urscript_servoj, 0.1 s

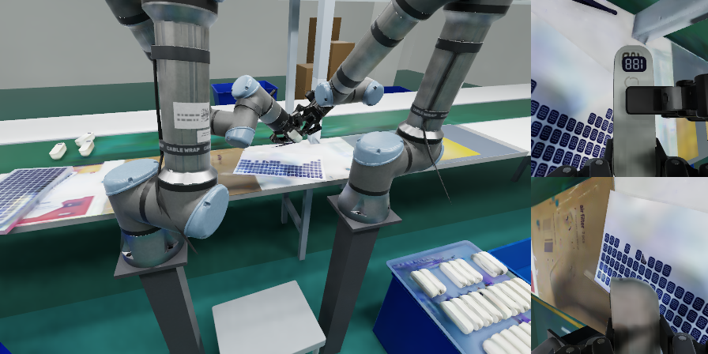R joints -81 -85 -143 -33 135 12, 342 -196 140, 0 72 -70, -1 -70 -72, 39. L joints -125 -101 -138 13 68 -52, 298 -187 142, 31 -67 -68, 1 -71 70, 34. Camera -525 142 511, 82 -21 -53, -25 -97 0
servoj([-1.4179, -1.4773, -2.4929, -0.5839, 2.3553, 0.2178]) # right
rq_move(140) # right
servoj([-2.1833, -1.7657, -2.4138, 0.2241, 1.1921, -0.9040]) # left
rq_move(155) # left

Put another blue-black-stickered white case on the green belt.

servoj([-1.4228, -1.4718, -2.4891, -0.5978, 2.3561, 0.2110]) # right
rq_move(85) # right
rq_move(255) # left
